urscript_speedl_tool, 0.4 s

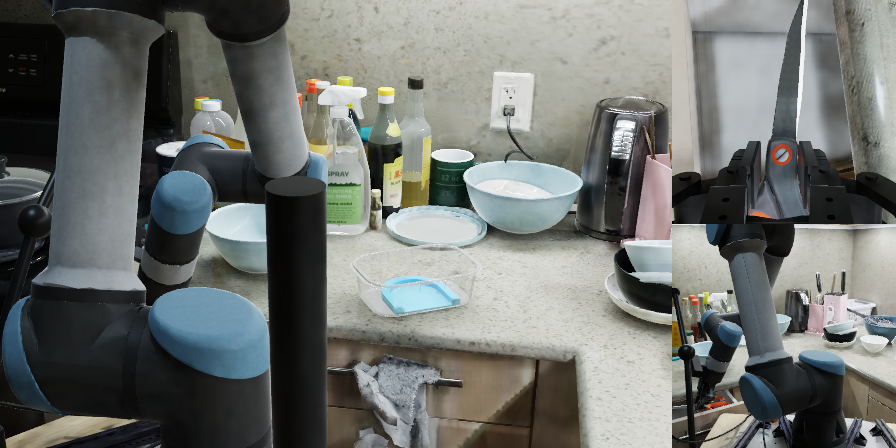R -281 656 1202, -28 90 34, 29 -25 92, 21. Camera 631, 0 37 93, 100 0 0

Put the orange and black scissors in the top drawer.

speedl(in_tool([0.000, -0.001, 0.001, 0.00, 0.00, 0.00]), a=5)
rq_move(255)
